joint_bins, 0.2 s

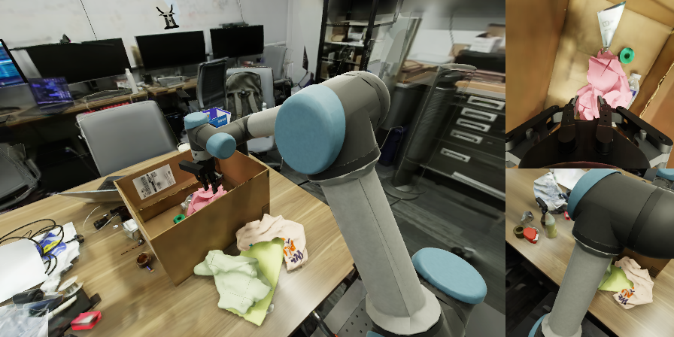R joints -194 -55 82 -117 -90 -109, 709 -37 190, 1 0 -100, 100 9 1, 34. Camera 170 406 765, 48 -65 -59, -83 -56 -5

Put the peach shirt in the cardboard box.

118 97 151 127 127 130 103
